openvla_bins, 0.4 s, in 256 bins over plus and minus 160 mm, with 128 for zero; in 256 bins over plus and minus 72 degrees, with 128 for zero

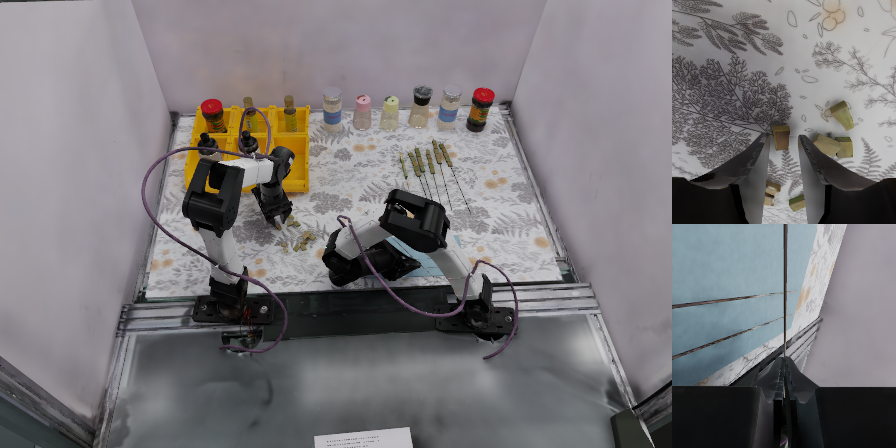R 206 101 1318, 74 -14 65, 35 -75 -56, 1. L -167 -11 1431, -11 38 92, 89 -38 26, 23. Camera 1155, 0 -61 -79

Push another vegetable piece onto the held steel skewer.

128 128 128 128 128 128 0 128 128 128 128 129 128 67
